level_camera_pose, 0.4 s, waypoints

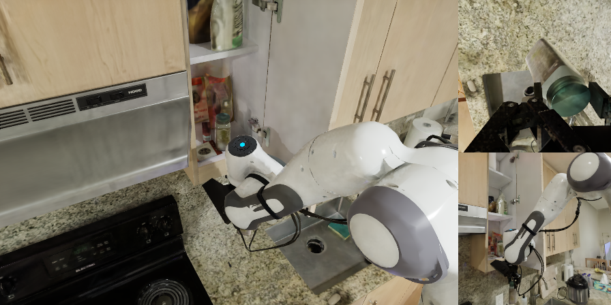R 54 776 714, 8 95 30, -49 -22 84, 54. Camera 1276, 0 61 79, 100 0 0
R513694429508595530451478584054

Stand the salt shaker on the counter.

R512735439507595530454476586014
